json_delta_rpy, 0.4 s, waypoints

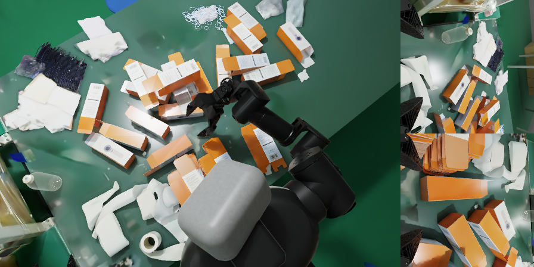R 410 -129 129, 10 66 -74, 99 -13 2, 92. L 264 444 333, 75 -31 -59, -38 -93 0, 92. Camera 133 29 1091, 23 -17 -96, -59 -81 0

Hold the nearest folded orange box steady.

{"right": {"position": {"x": -10.5, "y": 6.7, "z": -15.7}, "rotation": {"roll": -1.7, "pitch": 1.5, "yaw": 2.5}}}
